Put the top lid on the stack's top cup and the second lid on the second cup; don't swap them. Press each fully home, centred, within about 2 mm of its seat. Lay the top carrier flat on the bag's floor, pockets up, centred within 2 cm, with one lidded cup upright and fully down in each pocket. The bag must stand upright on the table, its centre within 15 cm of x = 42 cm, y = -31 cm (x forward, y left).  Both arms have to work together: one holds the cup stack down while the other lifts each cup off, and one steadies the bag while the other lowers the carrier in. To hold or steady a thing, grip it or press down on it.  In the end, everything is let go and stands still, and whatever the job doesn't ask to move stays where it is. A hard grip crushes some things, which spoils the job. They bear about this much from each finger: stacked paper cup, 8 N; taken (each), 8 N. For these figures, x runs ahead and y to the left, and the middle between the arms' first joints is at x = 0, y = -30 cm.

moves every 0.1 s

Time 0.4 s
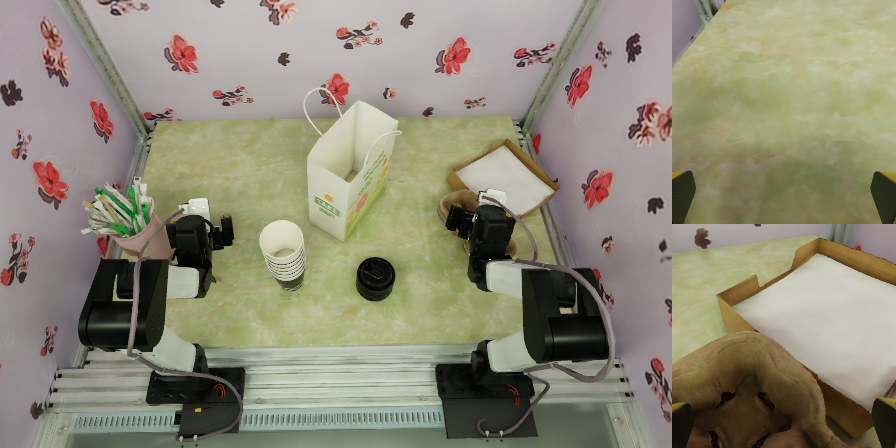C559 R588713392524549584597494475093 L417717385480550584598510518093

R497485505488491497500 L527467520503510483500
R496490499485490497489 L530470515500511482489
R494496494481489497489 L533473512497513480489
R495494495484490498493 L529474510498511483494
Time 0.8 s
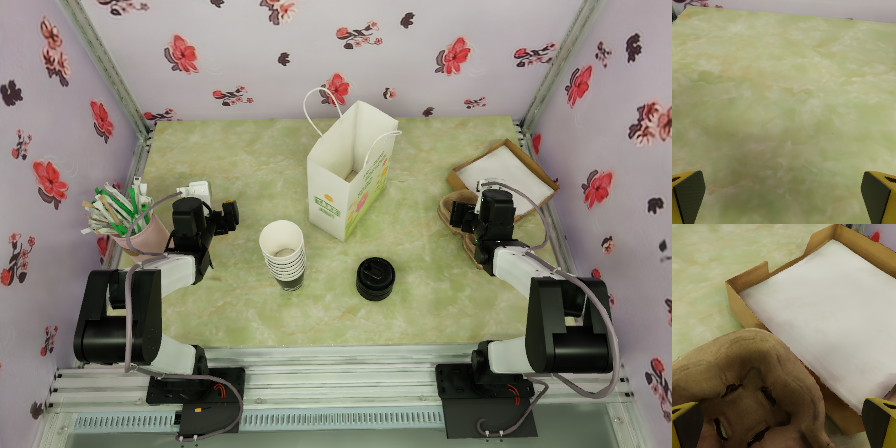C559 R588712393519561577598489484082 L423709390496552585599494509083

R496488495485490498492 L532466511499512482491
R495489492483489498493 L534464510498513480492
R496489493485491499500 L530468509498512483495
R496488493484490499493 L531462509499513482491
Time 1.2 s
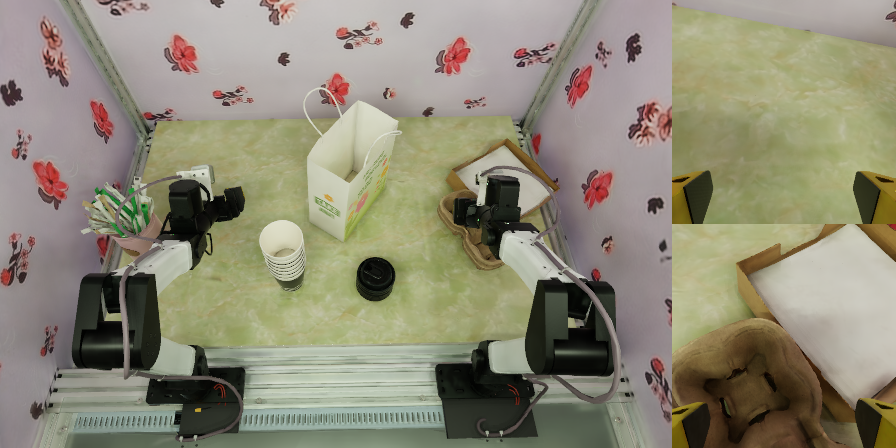C559 R587710393514571569599486494074 L429702394512554583598479499073

R496491491482489499493 L533461507497514481492
R497493492484490499500 L529465506498511483500
R496496492482490499493 L530460508498512482492
R496500489479489499493 L531462507496513481492
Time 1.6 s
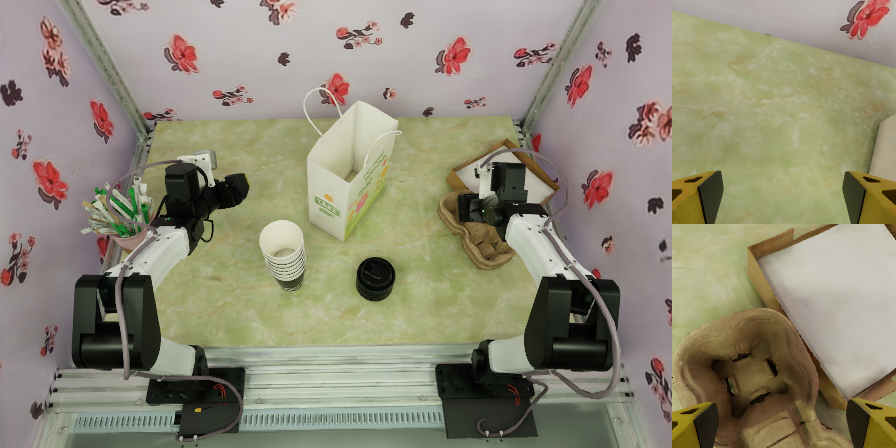C559 R586707392510580559599484504065 L435694398529553580593464491061

R497499491482490500500 L528467507497512483495
R497497490481490500484 L529467509496513482491
R497498488479489500484 L530472509493514481492
R497498490482491500492 L526477508493512484500
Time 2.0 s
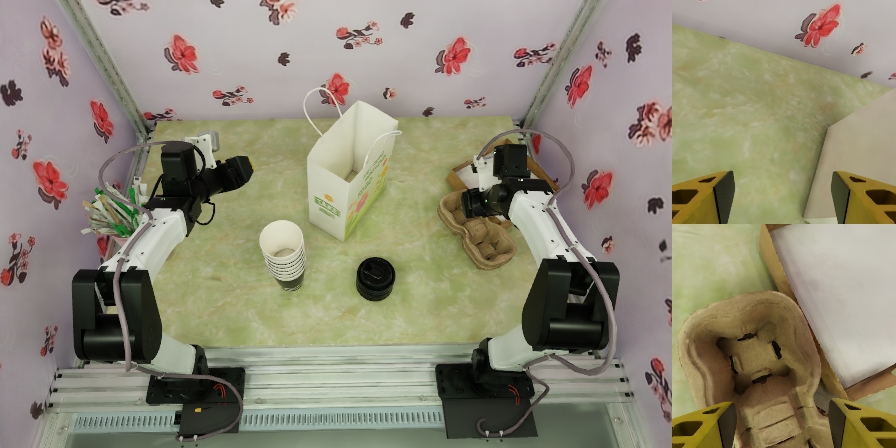C559 R585707393507589545598485515048 L441684402545549575585450482051

R497497489481490500500 L528470508494513482492
R497498485479489500500 L529468508494514481492
R497497488481491500500 L525472507495512483495
R498497486480490500500 L527469508494513483490
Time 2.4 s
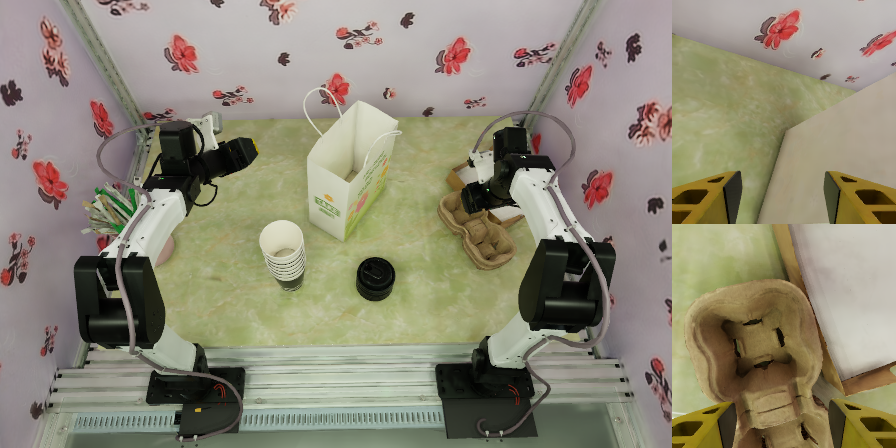C559 R584706393506594534596486524048 L446678406557544569575438477044

R497498482478490500500 L529467507493514481490
R497498484481491501500 L525470507494513484495
R497500481479490501500 L528469505494514483500
R497501478477489500500 L531468504493516482500
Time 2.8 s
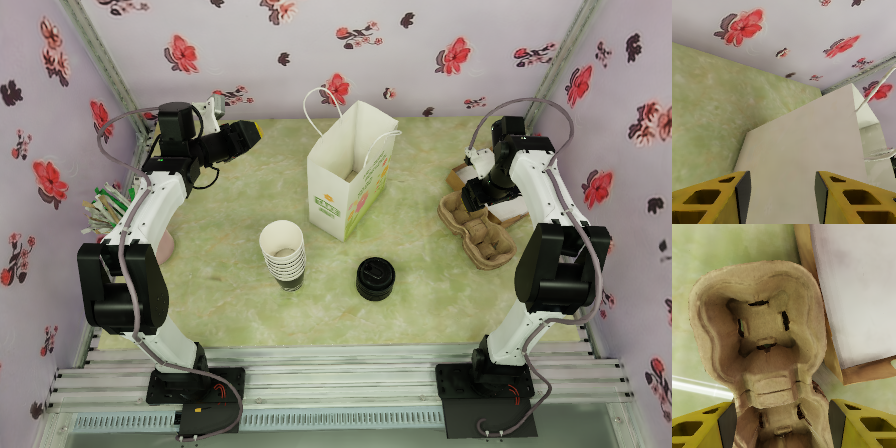C559 R584706392505598518593489534048 L452669411571537560561425473034

R497501481480491501500 L528472504494514484500
R497503480482492501500 L529473503494514485500
R497504479484493500500 L528475501493513486500
R497503482486494500500 L528475503494513487500
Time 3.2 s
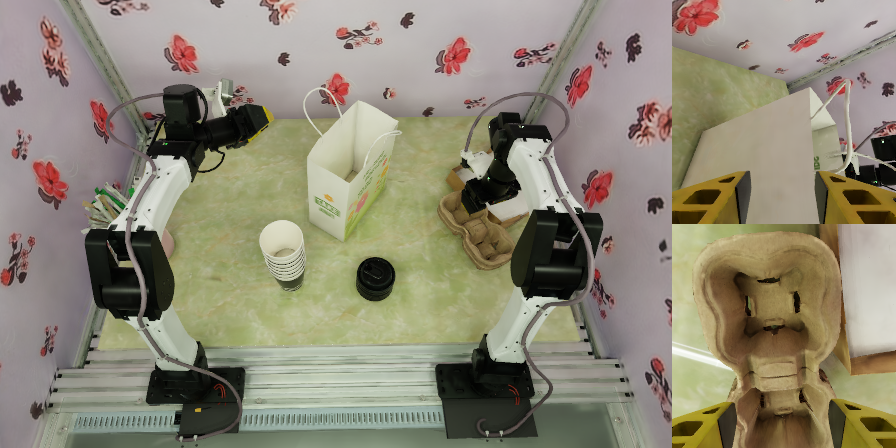C559 R584708390504600505591494541048 L459663414581529551548417471034

R498503485488495500500 L524478501494511489500
R499501487490496500500 L521483500495509491500
R499499489492497500500 L519487500496508493500
R499497490494498500500 L517489501497507494500
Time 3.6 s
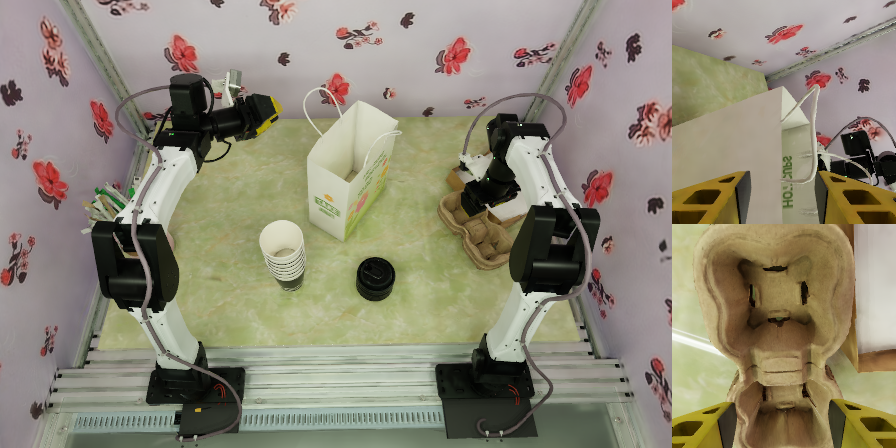C559 R584710389504600501590496543048 L464659416586525544539412472034

R499497490495498500500 L515490502498506495500
R499497491495498500500 L514490502498506496500
R499498492495498500500 L513489502499505496500
R499499494496499500500 L513488501499505496500
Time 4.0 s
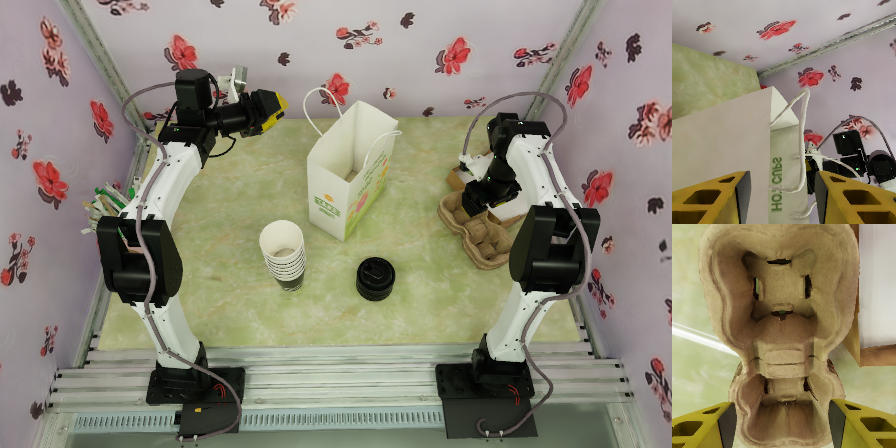C559 R583709388504600498590497544048 L467658417588523542536411473034

R499501495497499500500 L512491500499505496500
R499501496 L509492500500505497500
R499500498 L507494500501504498500
L505493500501503498500
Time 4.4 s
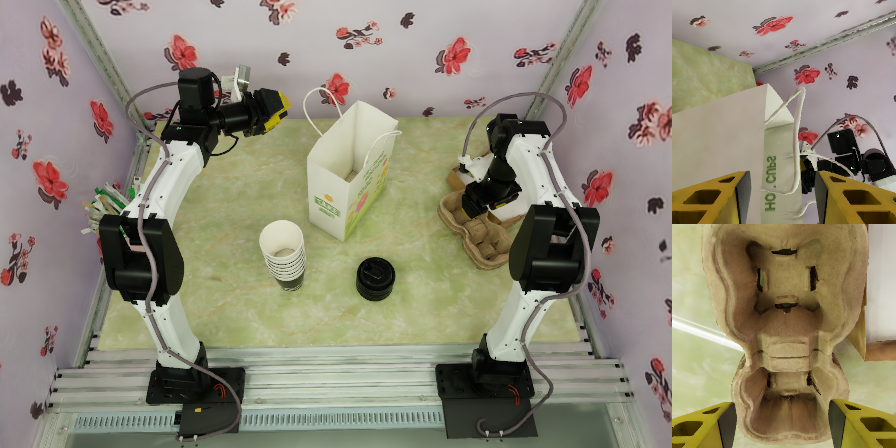C559 R583709387504600496589498545048 L468658417589522540534410474034

L505493500501503498500
L505493500502503498500
L505494500502503499500
L503495500502502499500
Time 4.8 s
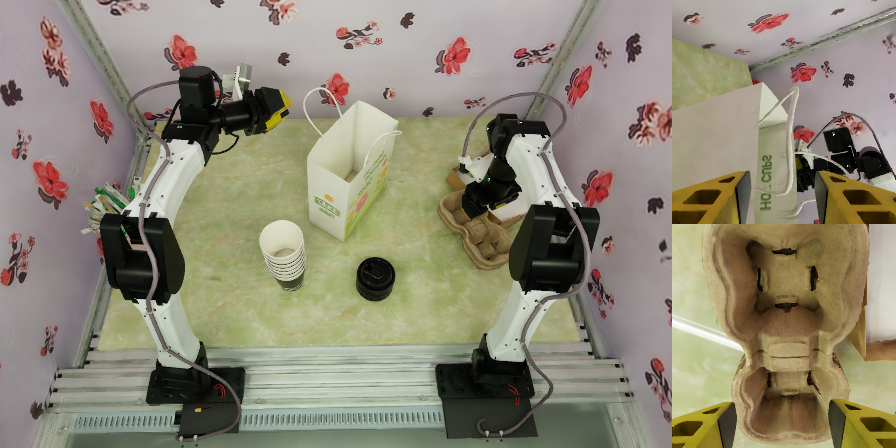C559 R583709387504600496589498545048 L469657417590521538533409473034

L502496501
L500498501
hold
hold
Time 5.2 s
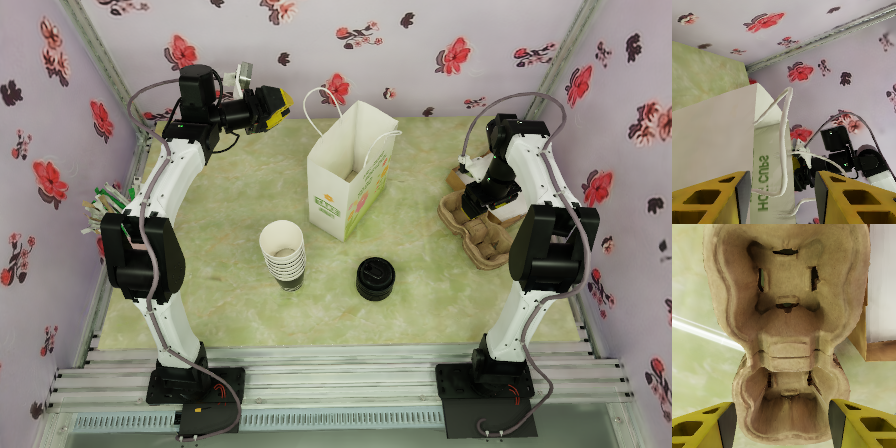C559 R583709387504600496589498545048 L470656417590520538532409472034

hold
R501506500 L505501502
R503512500500498500500 L511502504501501500500
R505519499500497500500 L517503506501502499500
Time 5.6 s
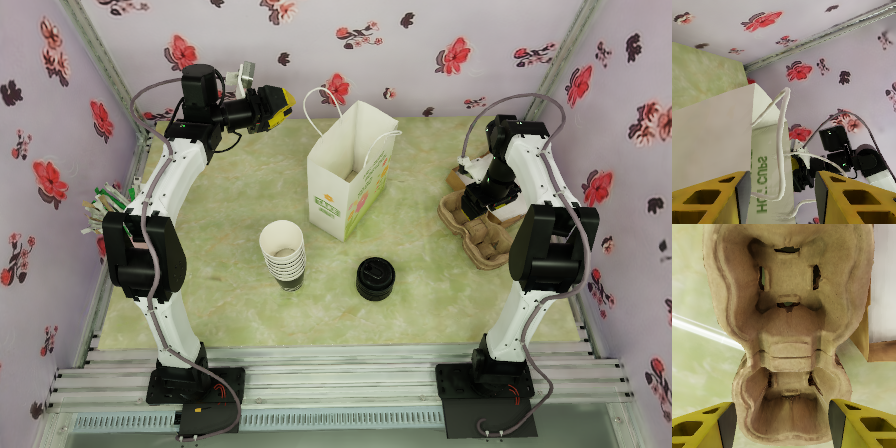C559 R583710386504600495589499546048 L472656418591520536531410471034

R506523500501496500500 L517504507
R507522502502497500500 L514504507
R507518505503498500500 L510502507
R507514506504498500500 L507500507
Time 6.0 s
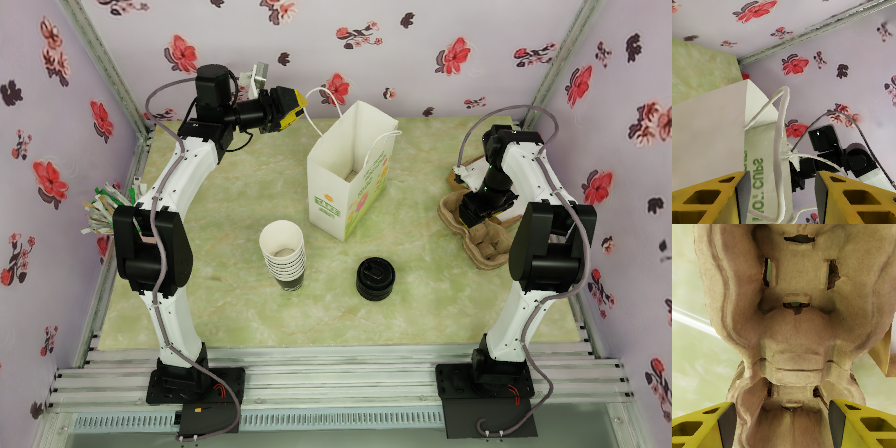C559 R583716385504600494587500550048 L477658419593519533529409470034

R507513505503499500500 L505500508501497500500
R507513504 L504501508501496501500
R507513504 L505502510500496501500
R507513503 L505503510500496501500
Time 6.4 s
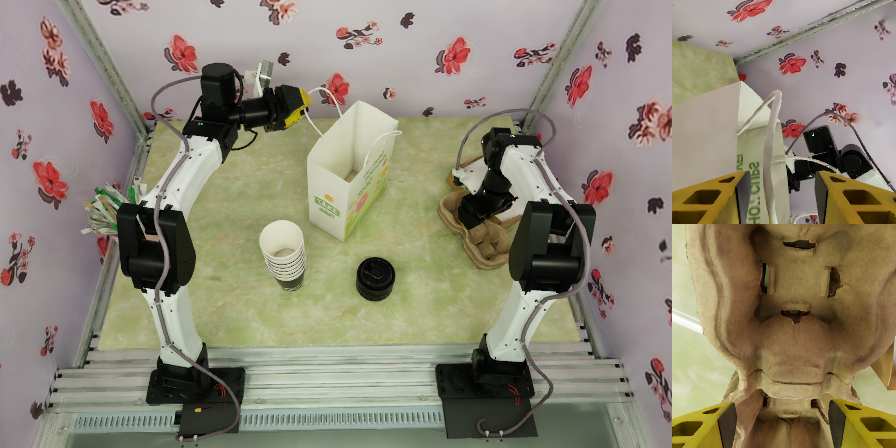C559 R583718385504600495586499552048 L480657419593518532528409469034

R507512502 L503503509500496501500
R507510502 L500504508500495501500
R507508502 L498503507500495501500
R507507502 L497502507500495501500
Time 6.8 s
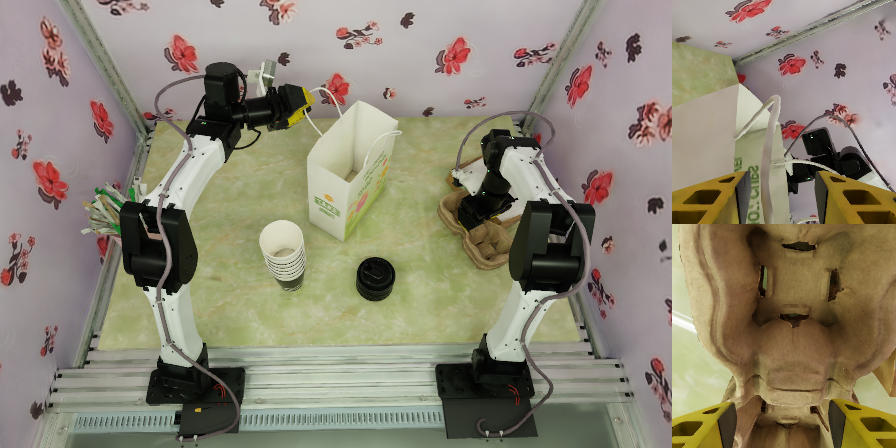C559 R583720386504600496586499552048 L481658420593518532528409469034

R507507501 L498503506500496501500
R506506501 L498503506500496501500
R503504501 L498503505500497501500
R501503501 L499503503
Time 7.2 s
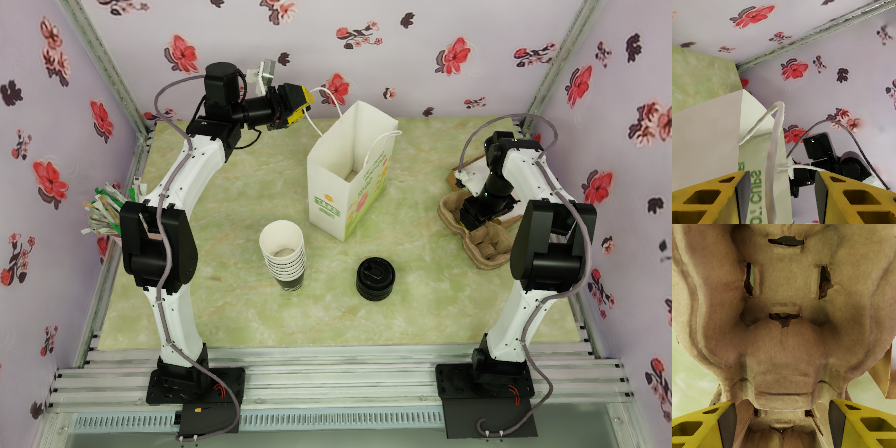C559 R585721386504600496586499550048 L481658421592518535530410469034

L499502502
L500502501
hold
hold
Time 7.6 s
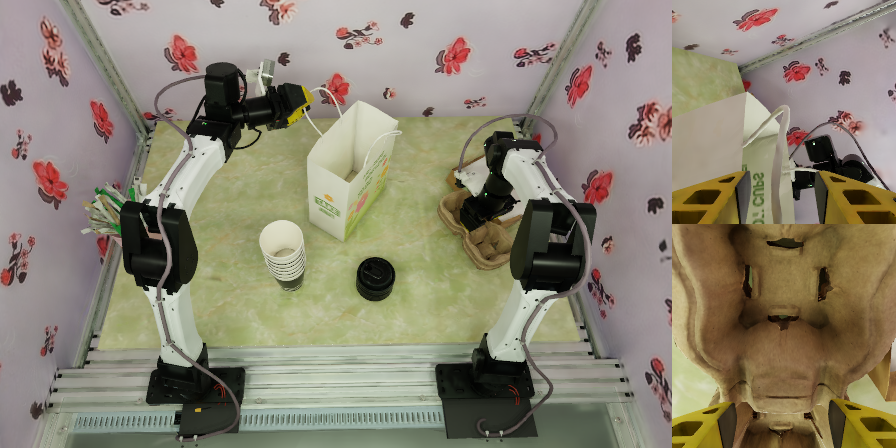C559 R585721386504600496586499550048 L480658422591518536530410469034

hold
hold
L500500499500500500466
L500500499499500500466
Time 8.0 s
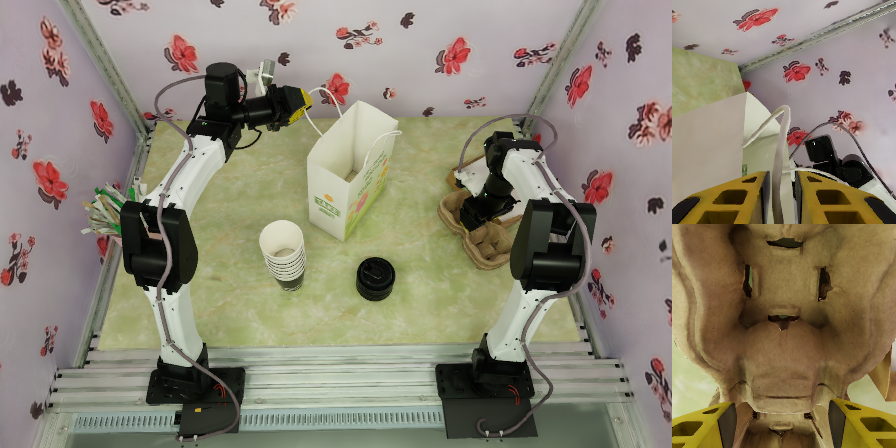C559 R585721386504600496586499550048 L480658422591518536530410470009

L500500499500500500486
hold
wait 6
R500502500
R500504500500501500500
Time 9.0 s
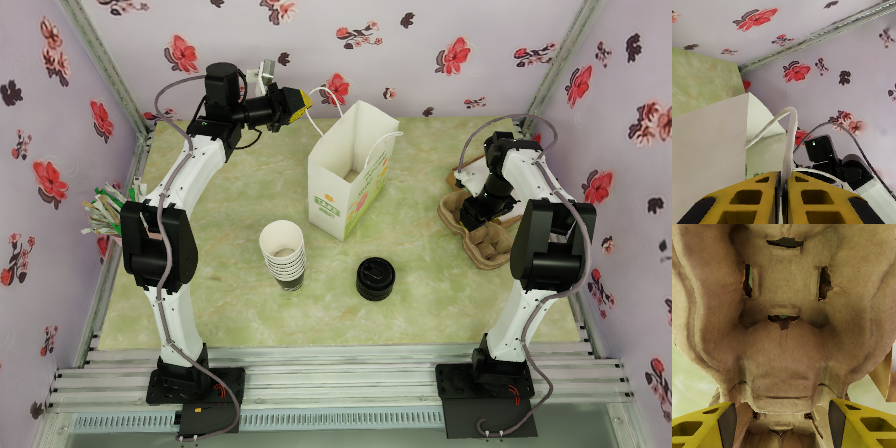C559 R585722386504600496586499550048 L480658422592518536530410469003

R500506500500502500500
R500507501501503500500
R500504503502503499500
R500502504502503499500
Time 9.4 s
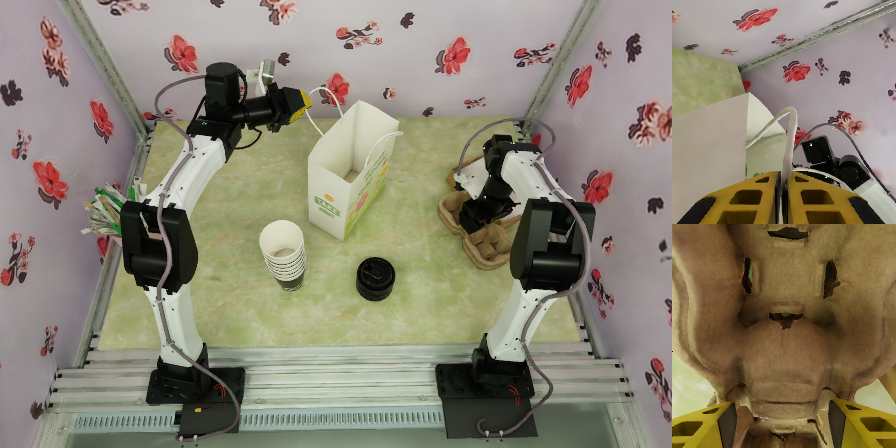C559 R585723385504600495587499550048 L481658422592518536530410469003

R500502504502503500500
R500501504502503500500
R500501504
R500501504
